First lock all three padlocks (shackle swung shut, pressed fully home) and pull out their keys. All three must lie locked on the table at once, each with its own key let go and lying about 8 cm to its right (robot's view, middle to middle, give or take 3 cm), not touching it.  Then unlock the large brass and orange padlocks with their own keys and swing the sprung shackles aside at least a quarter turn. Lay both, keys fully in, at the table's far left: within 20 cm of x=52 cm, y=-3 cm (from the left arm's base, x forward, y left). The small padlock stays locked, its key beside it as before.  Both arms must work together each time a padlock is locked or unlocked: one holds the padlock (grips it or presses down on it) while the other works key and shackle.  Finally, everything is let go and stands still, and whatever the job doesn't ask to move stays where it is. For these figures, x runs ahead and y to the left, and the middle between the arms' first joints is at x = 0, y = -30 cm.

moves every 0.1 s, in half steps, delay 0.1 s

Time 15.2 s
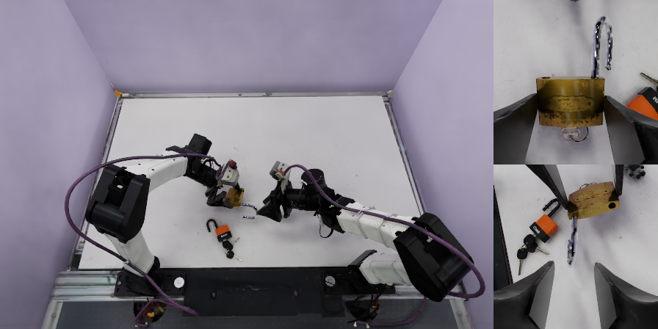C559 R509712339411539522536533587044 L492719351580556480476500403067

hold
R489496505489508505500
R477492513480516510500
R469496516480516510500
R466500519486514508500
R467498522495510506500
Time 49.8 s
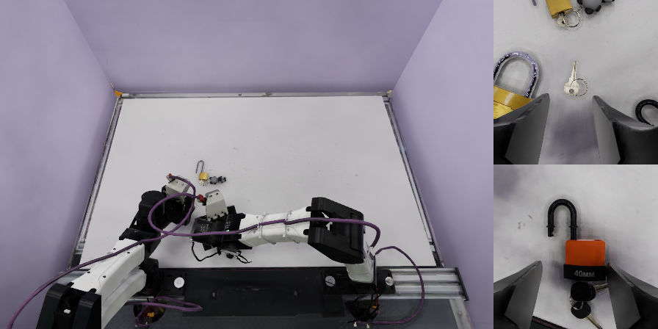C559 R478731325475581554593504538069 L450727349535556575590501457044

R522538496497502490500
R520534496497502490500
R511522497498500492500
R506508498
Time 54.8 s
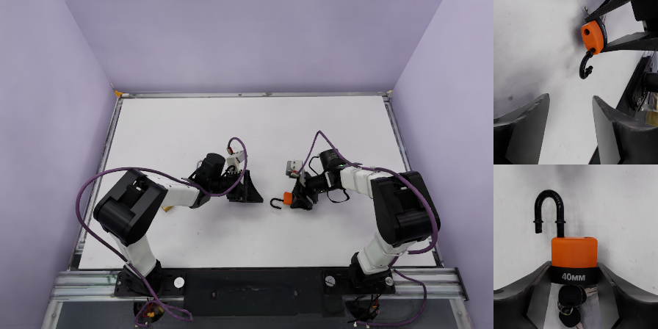C559 R536732353422562501513515598046 L509725351585551516553424463044

R495478489500470527490 L545476491487512483500
R494476495498472528490 L546478493489512483500
R497478497498478528490 L543484489489512484500
R497478497497480526490 L538484489490512486500
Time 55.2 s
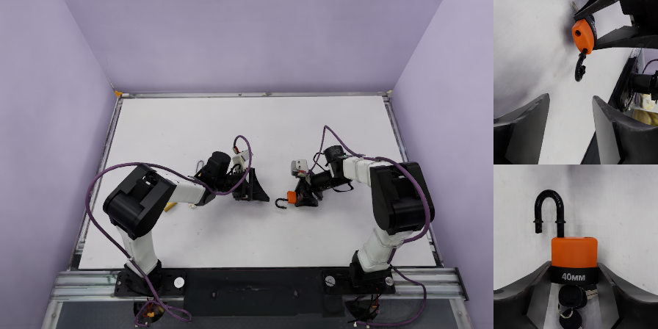C559 R539732354420559493501513599046 L514724351588547512548419466044

R494478493497482526490 L536484489490512488500
R493478496497484526490 L537482491490512488500
R493476496495486526490 L536482489490512488500
R488476495495490525490 L530486487493510490500
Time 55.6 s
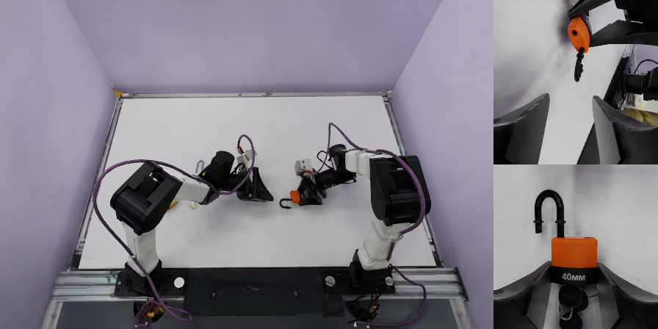C559 R542733354419557487492512599046 L518724352589544509544416468044

R484476494494494523490 L521486487494510493500
R481476493494498521490 L517486489496508495500
R479478494491500519490 L516486489498508494500
R478478496491500519490 L513488488496508495500
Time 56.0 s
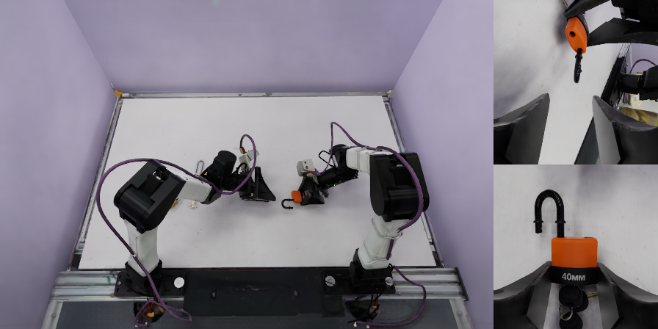C559 R543732354419556484488511599046 L519724351590542507542415469044

R479478498491502519490 L513488488496508495500
R481480499493502517490 L512490490497508497500
R483482499494502514490 L508494493
R487486500495502512490 L503498495
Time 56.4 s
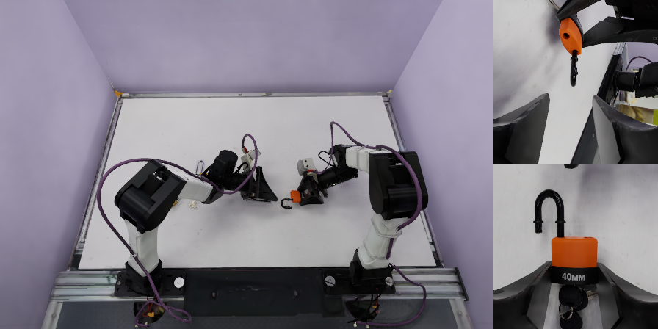C559 R541731354417552483488513598046 L521722350591540504540414468044

R492490500498502509490 L499504496
R496496499 L497506497
R498498501 L498506499
L498506499
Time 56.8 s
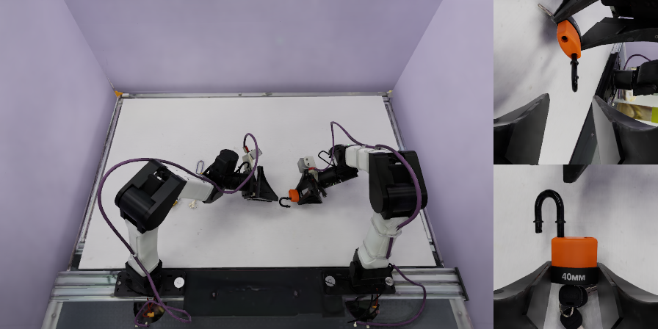C559 R540729354414548483488514598046 L521722350592540503539413468044

L498506499
L498506499
L498504499
hold
